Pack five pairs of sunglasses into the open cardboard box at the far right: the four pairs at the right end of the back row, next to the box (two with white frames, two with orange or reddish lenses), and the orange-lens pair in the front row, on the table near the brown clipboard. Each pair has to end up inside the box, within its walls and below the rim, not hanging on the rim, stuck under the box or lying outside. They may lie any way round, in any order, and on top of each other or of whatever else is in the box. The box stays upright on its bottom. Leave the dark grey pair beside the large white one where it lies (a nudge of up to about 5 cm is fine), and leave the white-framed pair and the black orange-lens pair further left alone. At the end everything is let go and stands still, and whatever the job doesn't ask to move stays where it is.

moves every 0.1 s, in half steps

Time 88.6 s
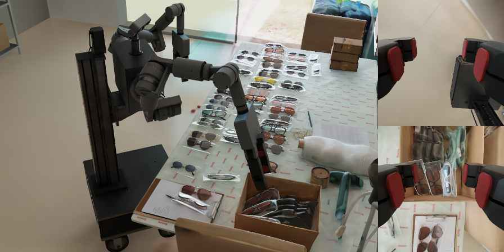C533 R574764566532592477471486405106e471665606 L488812872500600500536500407106e447748895 E460540

R500496506
hold
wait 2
R504500505e508498504
R516500522501502502500e522494513
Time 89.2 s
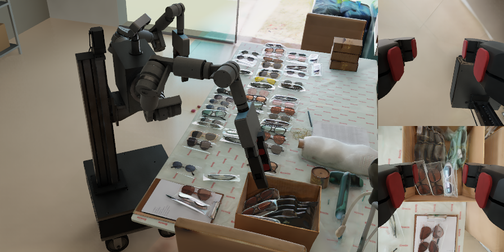C533 R575764568532592477471486405106e473664607 L488812872500600500536500407106e447748895 E460540

R532502546501504504500e545490524
R546510575504504505500e564488536
R554524597507504508500e581490547
R559538621508504510500e594498555
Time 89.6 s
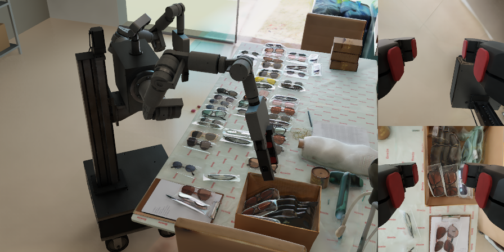C533 R583765581528593478468488406106e483663613 L488812872500600500536500407106e447748895 E460540

R556558642511504513500e603506561
R548576655514504516500e608518563
R535592666515506518500e608530563
R518602668516506520500e600540559
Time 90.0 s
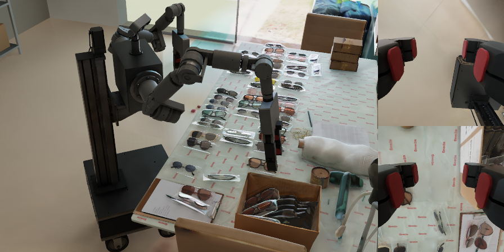C533 R595782617516598488465494406106e507667627 L488812872500600500536500407106e447748895 E460540

R503604661516506522500e593546556
R490600644516506520500e581550547
R482586621513506519500e563546539
R482566592512504515500e546538528
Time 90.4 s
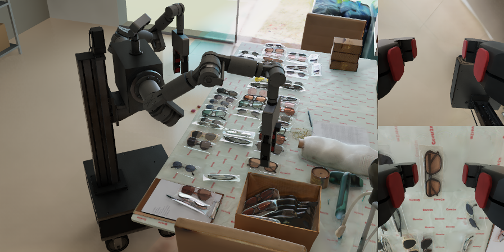C533 R593800645503600498462499407106e523675637 L487812872500600500537500407106e446748895 E460540

R487540553507502508500e527524516
R495516521e509508507
R499504504
hold
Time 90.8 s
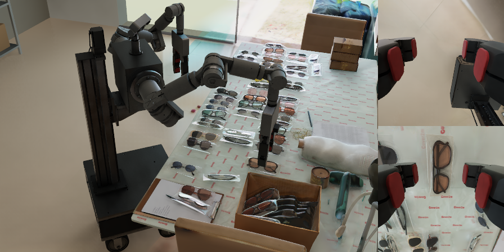C533 R592804650500600500462500408106e525678639 L487812872500600500537500407106e446748895 E460540

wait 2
R494500489
R487502481
R484504478498502501500
R485506476
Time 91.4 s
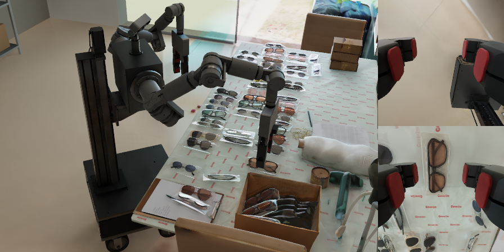C533 R590804647500600500461500408106e524676637 L487812872500600500537500407106e446748895 E460540

R486510478
R486512478
R491508486
R493510487
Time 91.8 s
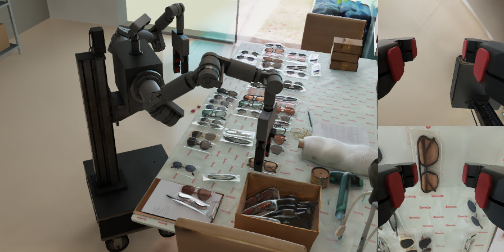C533 R587806643500600499461499408106e522675634 L487812872500600500537500407106e446748895 E460540

R492518484
R493516486
R497518492
R499522496
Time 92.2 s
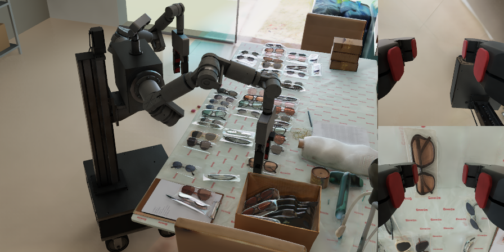C533 R587810641500600500461500408106e522675632 L487812872500600500537500407106e446748895 E460540

R501522502
R503520508
R505518509
R503518508
